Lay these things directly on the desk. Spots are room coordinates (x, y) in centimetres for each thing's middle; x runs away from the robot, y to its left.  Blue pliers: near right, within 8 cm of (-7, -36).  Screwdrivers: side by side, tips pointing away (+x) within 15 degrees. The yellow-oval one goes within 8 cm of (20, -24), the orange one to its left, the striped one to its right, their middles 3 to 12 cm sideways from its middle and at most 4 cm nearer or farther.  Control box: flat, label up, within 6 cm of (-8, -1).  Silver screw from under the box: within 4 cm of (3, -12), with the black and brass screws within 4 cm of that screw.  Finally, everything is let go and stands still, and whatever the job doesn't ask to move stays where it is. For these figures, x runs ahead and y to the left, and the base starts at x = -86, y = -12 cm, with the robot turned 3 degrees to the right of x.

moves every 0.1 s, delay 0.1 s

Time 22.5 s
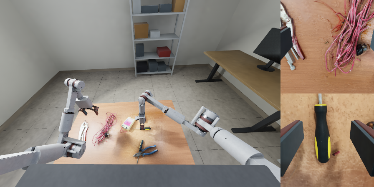C545 R497693345500600500501500600051e574624307 L399661352500600500600500501078e392639289 E500545

Re500500500
hold
hold
hold
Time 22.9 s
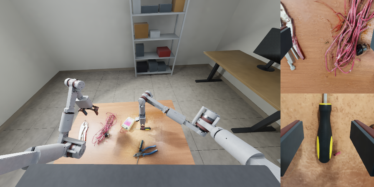C545 R497693344500600500498500600051e577625306 L399661352500600500600500501078e392639289 E500545

hold
R507511499e505507495
R522530498500502500500e516520484
R526534496499504500500e519522482
R513518496e510511491
R503504499
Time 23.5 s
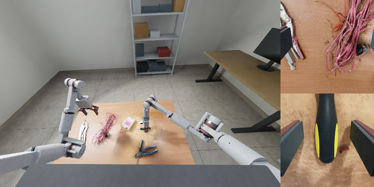C545 R506704343501600500502500600051e581630302 L400661352500600500600500501078e392639289 E500545

hold
hold
hold
R500500500500500500460
R500500500500500500460
